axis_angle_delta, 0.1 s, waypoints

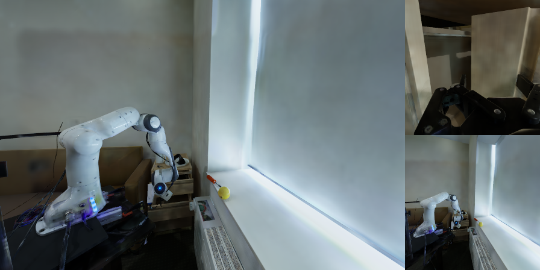R 506 142 194, 50 66 -56, 34 44 83, 89. Camera -115 -781 835, 78 61 -13, 61 -79 0

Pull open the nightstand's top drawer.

position: -6.0 -7.8 -1.5; rotation: -0.79 0.59 -0.20 3.9
